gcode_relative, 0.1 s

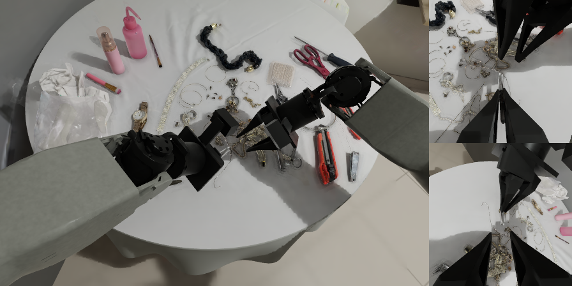R 509 96 75, -14 73 -67, 71 54 45, 34. L 484 163 56, 39 -52 -76, -81 -58 -2, 8. Camera 255 195 526, 49 -6 -87, -4 -100 4

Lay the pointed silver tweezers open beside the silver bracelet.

T1 G91 G1 X-0.5 Y2.8 Z-1.2 A0.0 B0.0 C0.0 S33.3
T2 G91 G1 X-0.7 Y0.5 Z-2.1 A-0.2 B0.4 C-0.2 S5.3
